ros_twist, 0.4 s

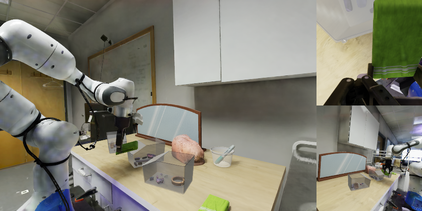R 288 -21 112, -3 19 -98, -64 -76 -13, 64. Camera -133 -703 352, 72 69 -4, 69 -72 -3

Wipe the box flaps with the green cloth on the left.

twist: {linear: {x: 0.021, y: 0.230, z: 0.078}, angular: {x: 0.08, y: 0.06, z: -0.07}}
gripper: {position: 0.024}
